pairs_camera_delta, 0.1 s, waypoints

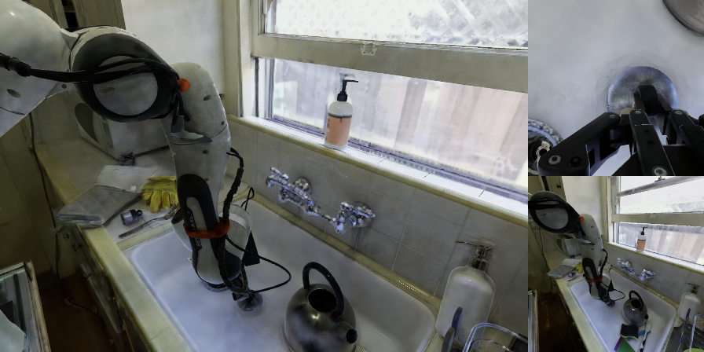R -47 344 832, 40 76 51, 22 46 -86, 16. Camera 575, 2 -89 -46

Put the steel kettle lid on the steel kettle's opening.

position x=+25 y=-42 z=-57 rotation rx=+0.2 ry=-2.6 rz=-3.7 grip=-16
